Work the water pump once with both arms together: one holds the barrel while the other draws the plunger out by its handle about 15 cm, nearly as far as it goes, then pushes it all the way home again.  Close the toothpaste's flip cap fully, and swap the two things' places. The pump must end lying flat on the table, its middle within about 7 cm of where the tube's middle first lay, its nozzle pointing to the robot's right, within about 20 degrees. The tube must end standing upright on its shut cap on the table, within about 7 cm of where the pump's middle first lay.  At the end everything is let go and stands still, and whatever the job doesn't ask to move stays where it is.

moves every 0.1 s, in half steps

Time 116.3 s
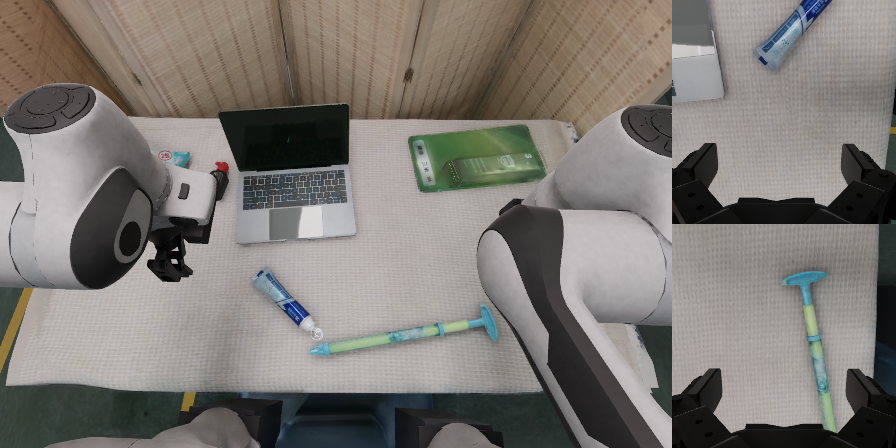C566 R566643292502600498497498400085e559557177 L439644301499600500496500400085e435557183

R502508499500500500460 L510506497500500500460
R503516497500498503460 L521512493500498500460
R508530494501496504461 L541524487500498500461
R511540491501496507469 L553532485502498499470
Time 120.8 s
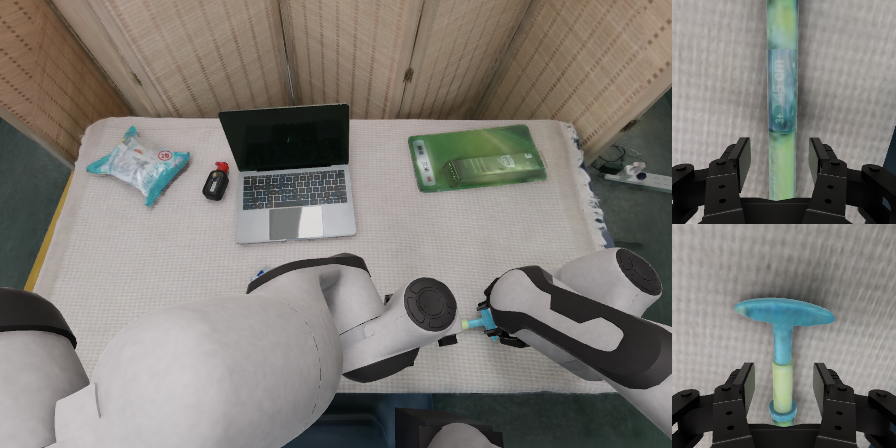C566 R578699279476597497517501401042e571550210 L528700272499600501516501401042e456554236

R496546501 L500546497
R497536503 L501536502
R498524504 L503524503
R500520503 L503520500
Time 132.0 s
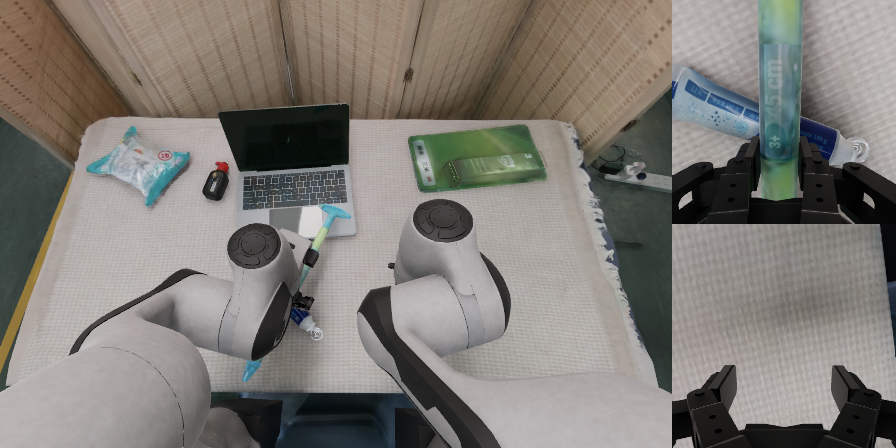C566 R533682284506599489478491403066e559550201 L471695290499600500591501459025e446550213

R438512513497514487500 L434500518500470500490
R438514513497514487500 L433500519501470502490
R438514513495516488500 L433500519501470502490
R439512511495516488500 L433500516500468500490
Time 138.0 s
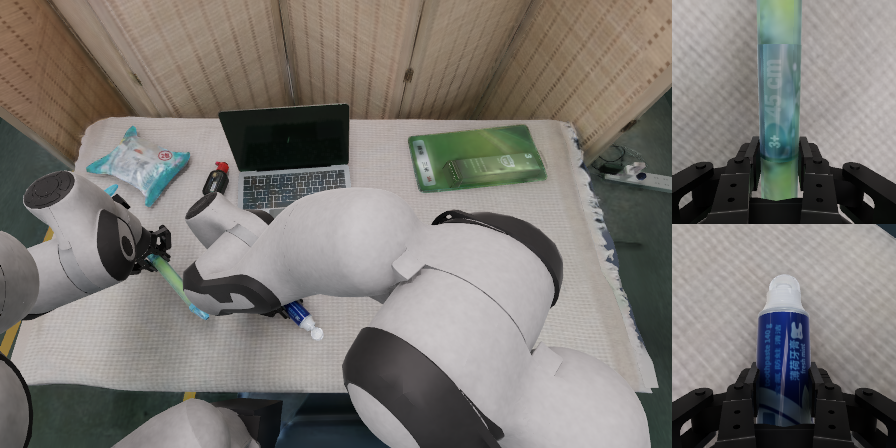C566 R473710287539585464432501427030e525577262 L398696311500600499571501571024e430551235

R500502500500500500470
R500502500500500500472
R500502500500500500472
R500498497504496505472 L504500499
R499494496508492509490 L507500496
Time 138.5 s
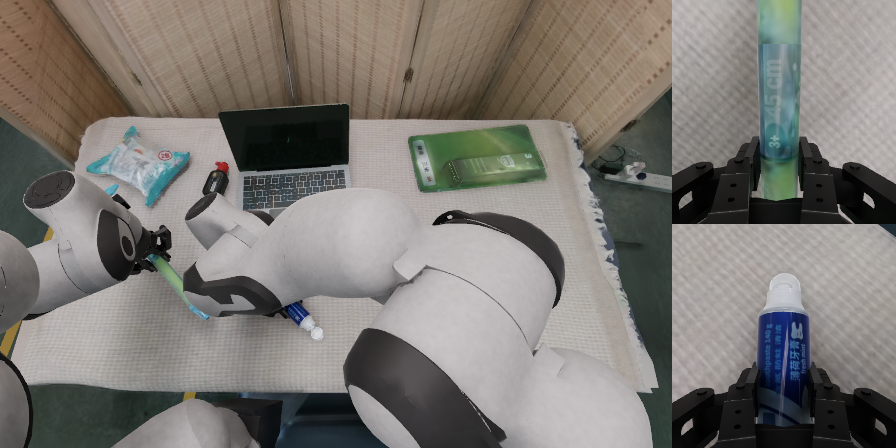C566 R473710287539585465432501426028e525577262 L398696311500600499571501571024e430551235

R498484491515486518490 L516500492
R500474487520484525490 L522498489
R504470486522482526490 L525496490501498502490
R508470485520480527490 L525498490
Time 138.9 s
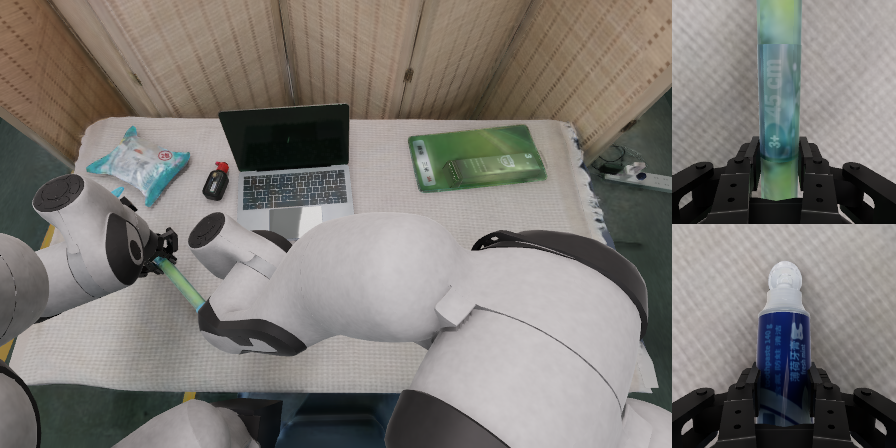C566 R472706284525595483443500418028e532566251 L402696309500600499570501571024e433551233

R504478489519480529490 L524500488
R507480486519482529490 L524500488
R510482487516482528490 L522498489
R510480487516480531490 L522498489
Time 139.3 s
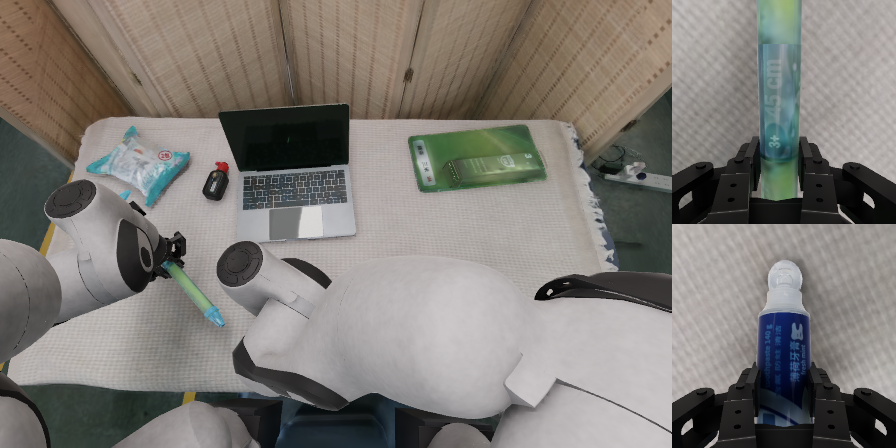C566 R473703282508600496454501411028e538558241 L406696307500600499570501571024e435550231

R511482488514482530490 L522498489
R511482488514482530490 L524498488
R511484488511480532490 L524498488501498502490
R515486490510480534490 L524498488
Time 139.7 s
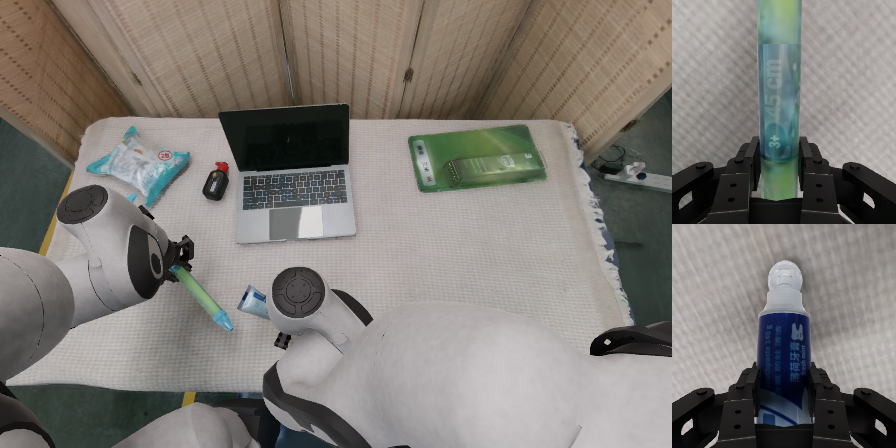C566 R474700280485599506468501405028e543554233 L411696305500600499570501572024e437550229

R518488490510480534490 L524498491
R512486490511480535490 L524498491
R518486490512476542490 L522498489
R528490487512472549490 L524500488
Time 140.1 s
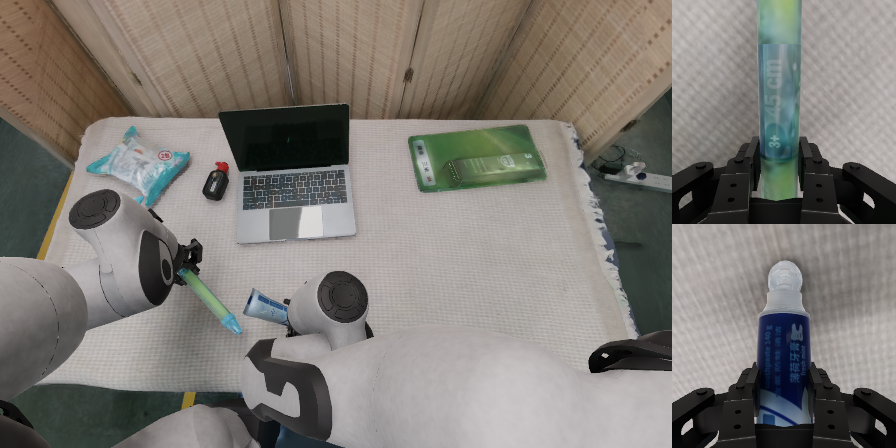C566 R476698280468595506478499403028e544553231 L416696303500600499570501572024e440550226

R532490482513468557490e513490466 L522500489
R529484476514464564490e504486437 L522498489500498500490
R520478473514462574490e506484435 L522498489
R516478482517464580490e516488463 L524498488
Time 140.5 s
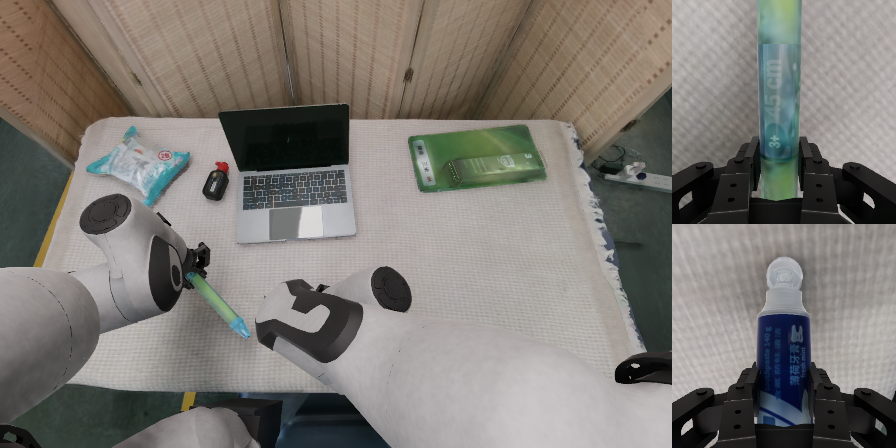C566 R482699277454589499491494401028e547553230 L421696301500600499569501572024e442550224

R515478496516466585490e535496510 L524498488
R515480506515468584490e556506555 L523498486
R519484510511472576490e581518594 L521498488501498502490
R521490516505476563490e598532619 L524500488
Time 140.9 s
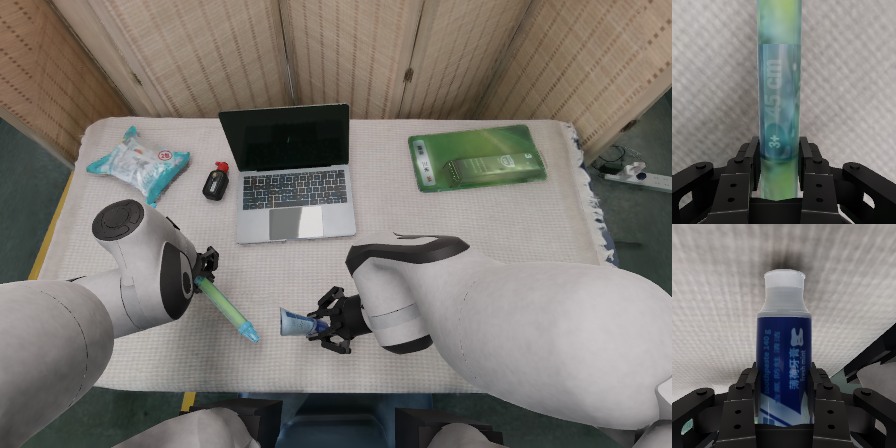C566 R486697276420559490512499401028e555554238 L426696299500600499569501572024e444550221

R520498517499482543490 L524498491
R509502505496478527490 L522498489
R500500500500500500490 L500500500
R500500500500500500490 L500500500
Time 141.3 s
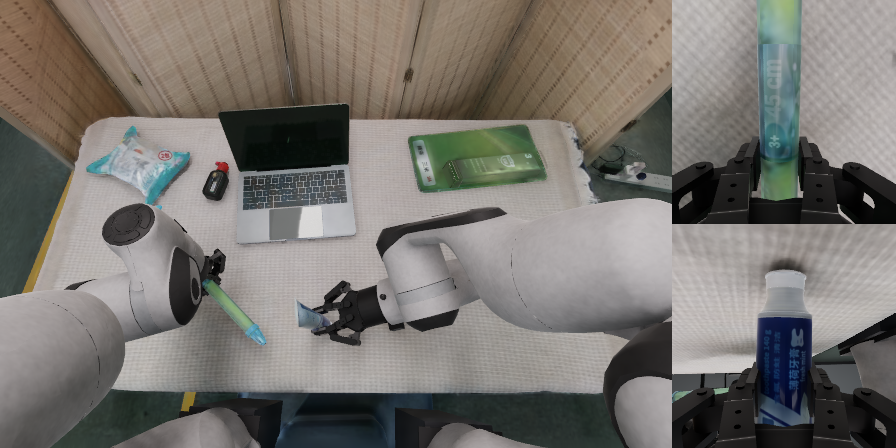C566 R488698278413547484516497401028e566559250 L428695298500600499569501573024e445550219

R500496482512492493490
R482492478511494488490 L504500499
R486492486506500492490e465480464
R493494501
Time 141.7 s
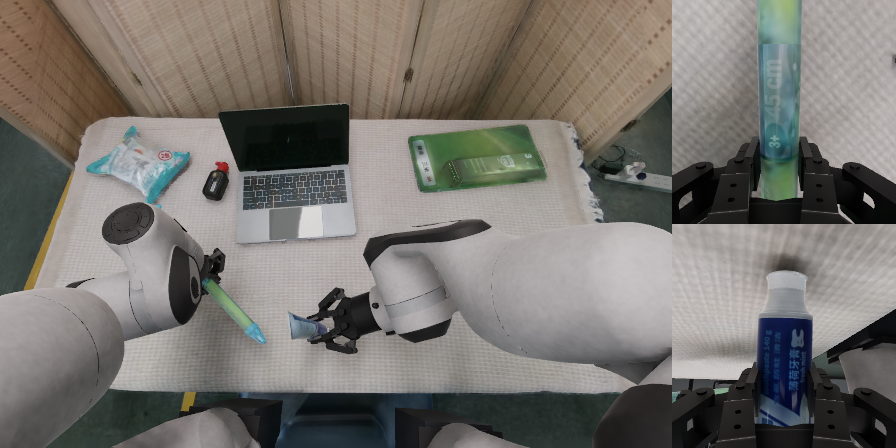C566 R485697274416552484520501402028e561556245 L428696298500600499569501573024e445550219

R505500512
R501498504
R496496501
R497496503
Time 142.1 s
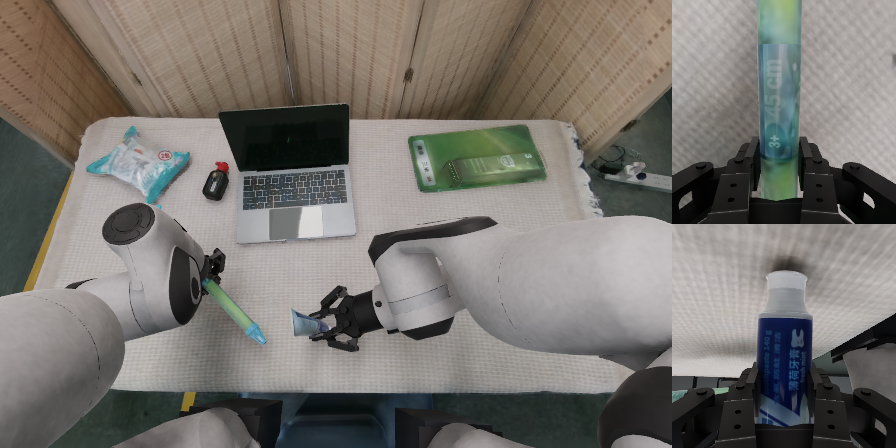C566 R486697275416552484519501402028e562557246 L428695298499600499569501573024e445550219

hold
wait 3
R510496500500500503490 L509498498500496500490
R520494499 L516498494497490500490
R544490497499498506490 L538496489496478501490
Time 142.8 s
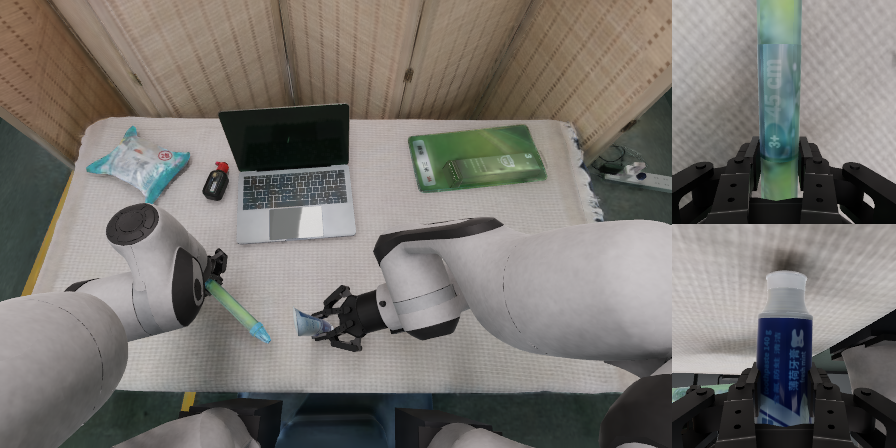C566 R489696275415550484519501402028e563556244 L431695297499600498564502577024e446550218

R557486494499498508490 L551494489496468501490
R569482492498498510490 L564494489496466501490
R570482494500498510490 L564500486494464502490
R569484492499498511490 L565508488494464502490
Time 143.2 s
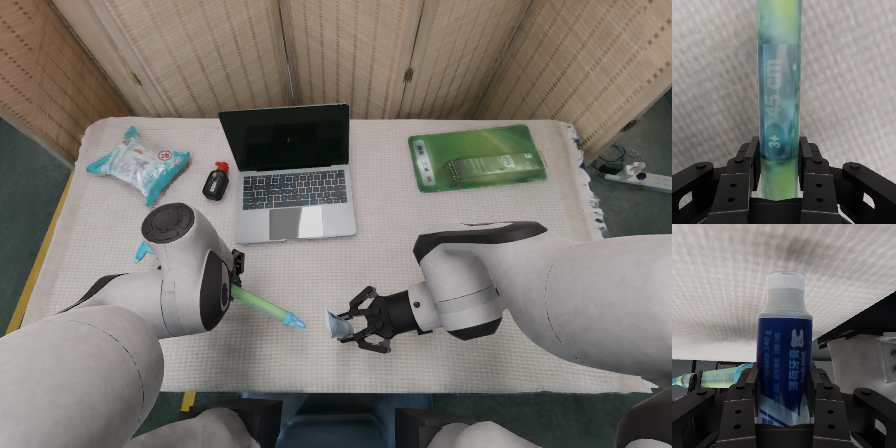C566 R502692273412544483520502402028e565554240 L443695294499600495541506591024e450550214

R569486492499498511490 L569510492494466502490
R570488491499496514490 L569518495496468501490
R569490495499498514490 L570522497496468501490
R567496496498498517490 L563528497496470501490
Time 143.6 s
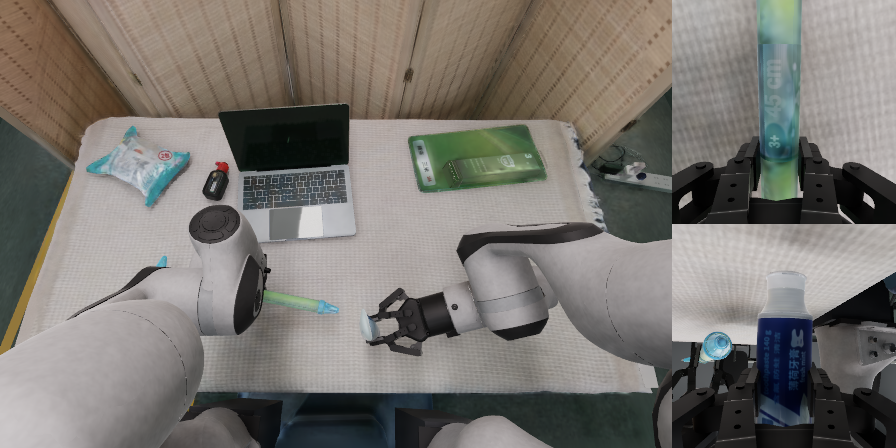C566 R516690272409536482521503402028e573555240 L457698292499600491517509598024e451551218

R560500494500496518490 L554528499496476501490
R540502495499496514490 L533520502497486500490
R526510500499498508490 L517524502499494498490
R516512497501498507490 L508528501500496500490
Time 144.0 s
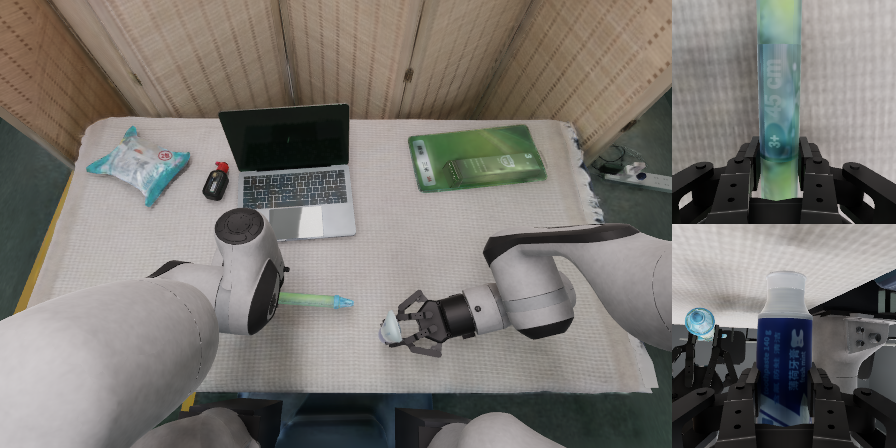C566 R524691271406528480522504402028e583559244 L463702292499599490508510599024e450551226

R516514497501498507490 L511532501500496500490
R517512499501500507490e527520520 L510524502
R510510500 L505516503
R502510499 L504514502
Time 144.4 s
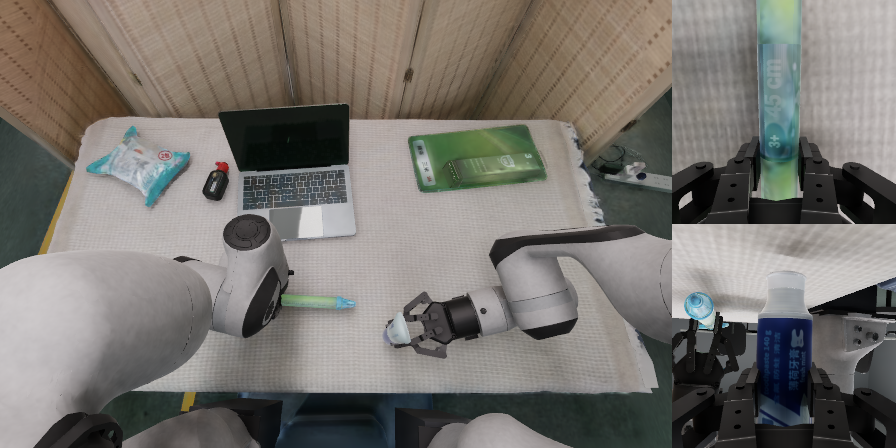C566 R527693271405524480522505403028e589562247 L464708292499599490506510599024e445552236

R499512498 L504516502
R501514502 L503516503
R503512500 L501514504
R502510499 L500510503
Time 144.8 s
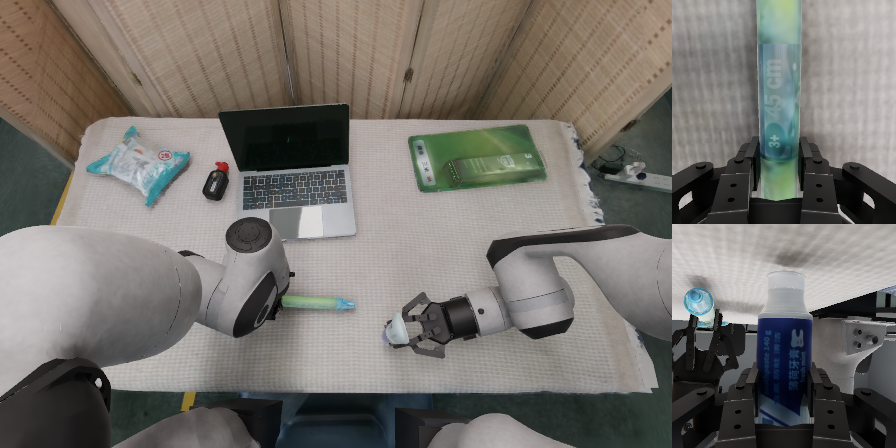C566 R527695271405524480522505403028e590564249 L464711292499599490506510599024e442552241

R502508499 L501506502
R502506499 L504504502
R500504500 L504502502
hold
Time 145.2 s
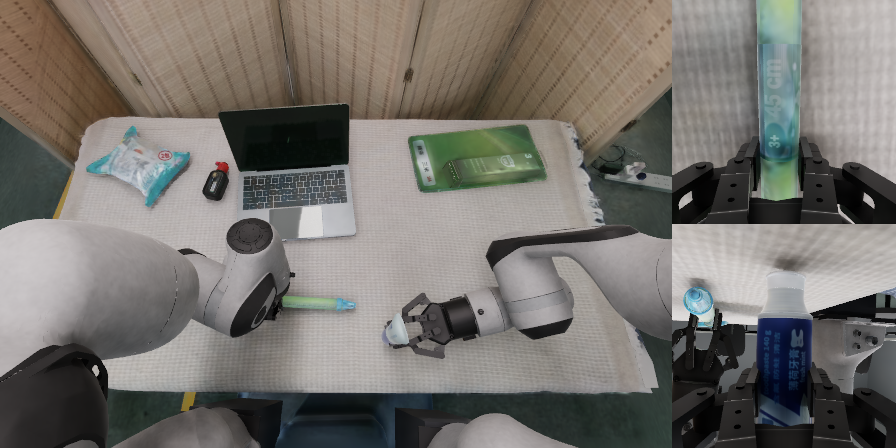C566 R527695271405524480522505403028e590564249 L464711292499599490506510599024e441553242

hold
hold
hold
hold
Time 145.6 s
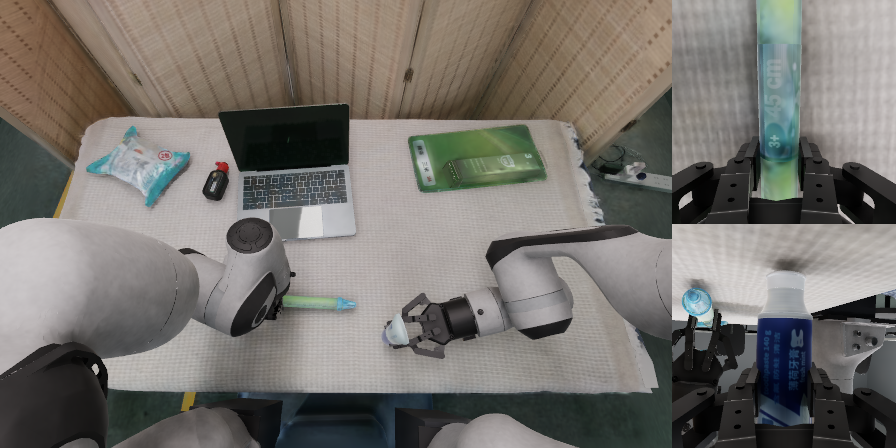C566 R527696271405524480522505403028e591565250 L465711292499599490506510599024e441553242

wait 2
R500504500
R500506500
R500510500
R502514499
R500510500
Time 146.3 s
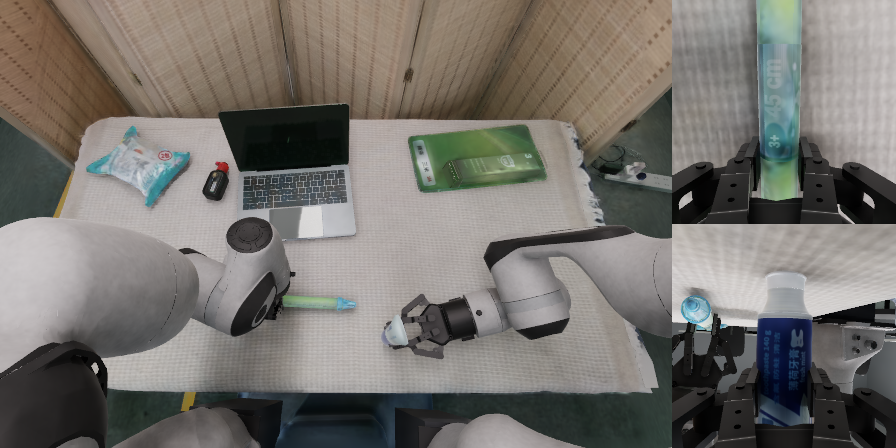C566 R527698271405524480522505403028e592566251 L465711292500599490506510599024e441553243

R500506500
R501504502
R501504502
R501504502
R501504502
R501504502
R501504502
R501504502
R501504502
R501504502
R501504502
R501504502
R501504502
R501504502
R501504502
R501504502499500498540 L500500500500498500531
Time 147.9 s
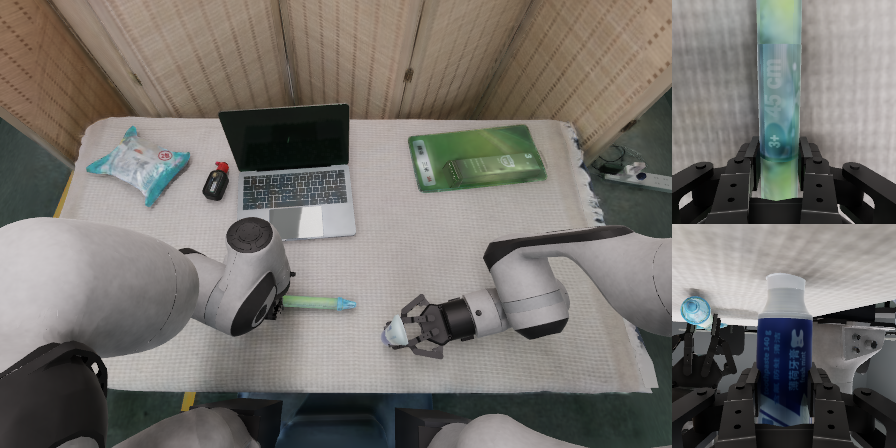C566 R527698271405524480522505403028e593567252 L465711292500599489506511599025e441553243

R501504502499500498540 L500500500500498500531
R500506500500498500540 L500498500500500500531
R500500497500500500535 L500498500500500500522
R514494501500500500527 L497484500500504500513
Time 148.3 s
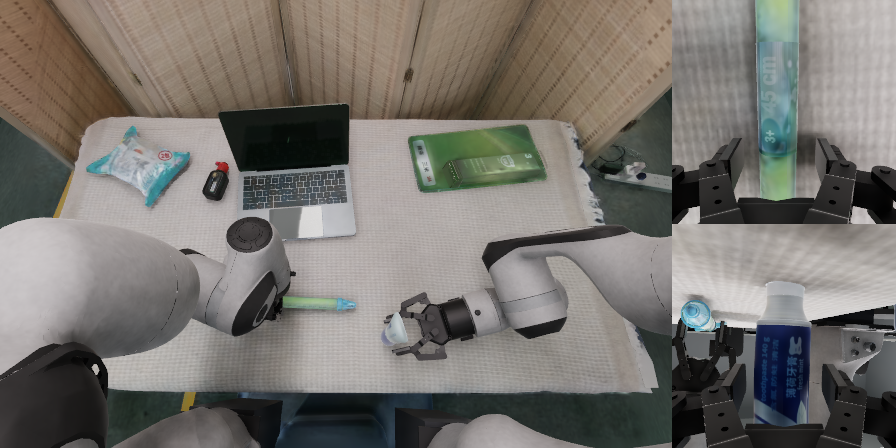C566 R527699271405524479523505403053e594568252 L465711292500599489505511599051e441553242

R528490505500500500519 L497468500500510500505
R547480510498500501510 L499444498500518500500
R560478513 L502432496500524500500
R557462512 L502426499500524500500
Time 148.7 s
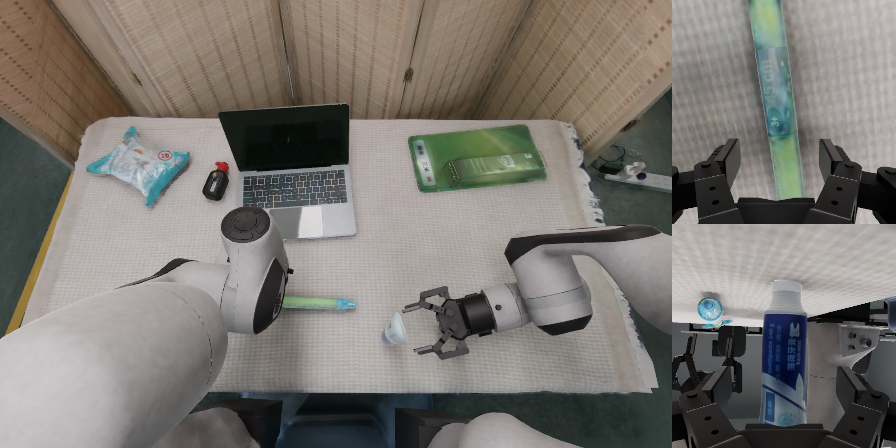C566 R537695274405524480522505402072e594565248 L465699292498599490521511597055e452551222

R546450509 L500428500500524500500
R536442506 L499438498499522498500
R536440506 L500444497499518498500
R525460502 L500468497500510500500
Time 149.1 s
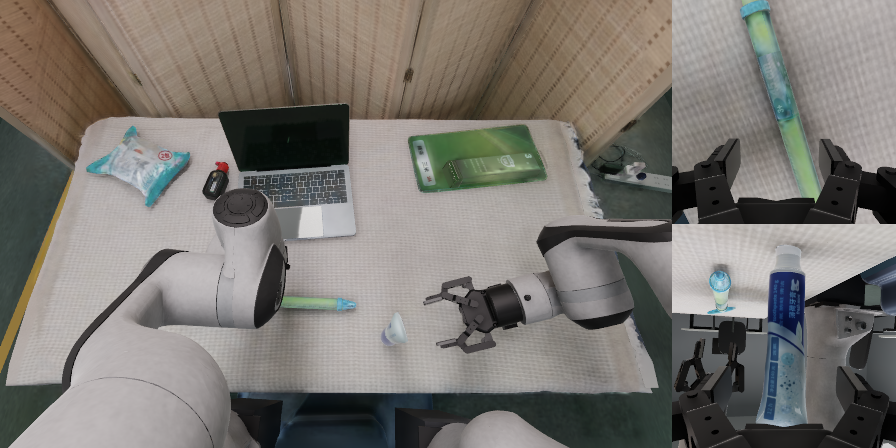C566 R545684276405525480522505403072e589560241 L464687292496599490535511593055e456553205

R513480500 L500490500
R504492499 L500502500
R504494499
R504496499
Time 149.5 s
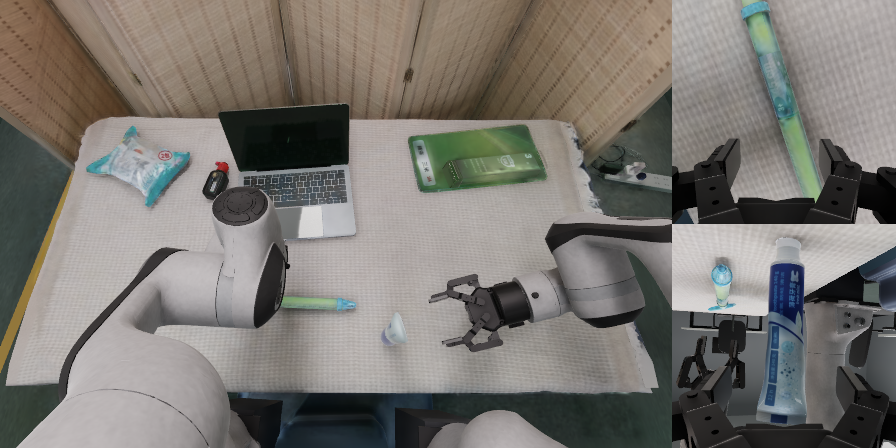C566 R547682276405524480522505403072e588559240 L465686292496599490535511593055e456553204

hold
hold
hold
hold
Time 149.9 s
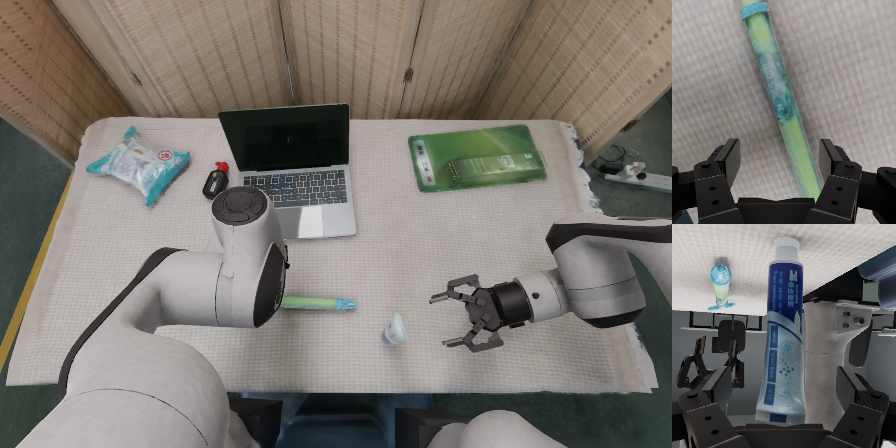C566 R547682276405524480522504403072e588559240 L464686292496599490535511593055e456553204

hold
hold
hold
hold
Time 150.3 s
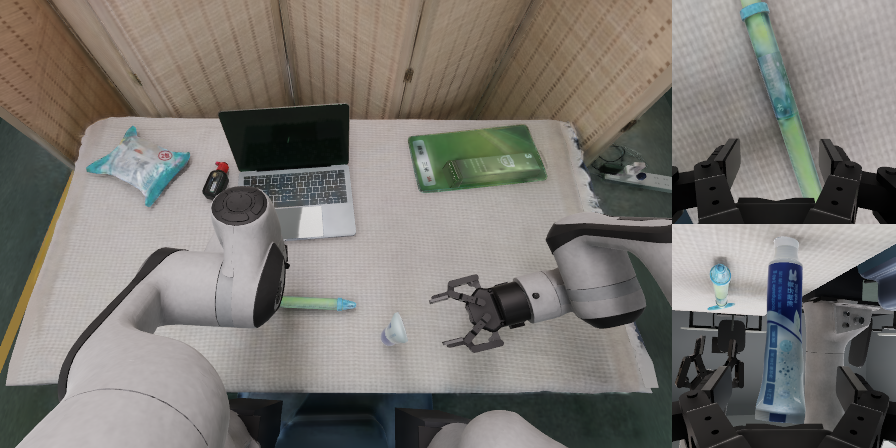C566 R547682276405524479522504403072e588559240 L464686292496599490536511593055e456553204

hold
hold
hold
hold
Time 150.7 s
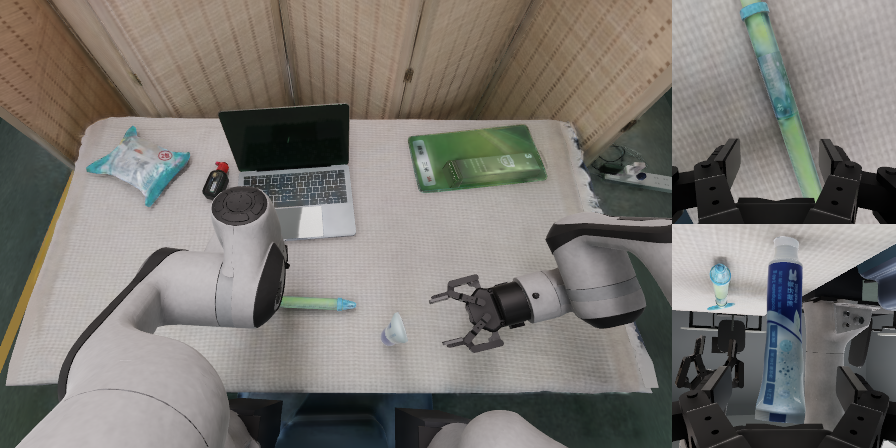C566 R547682276405524479522504403072e588559240 L465686292496599490536511593055e456553204

done
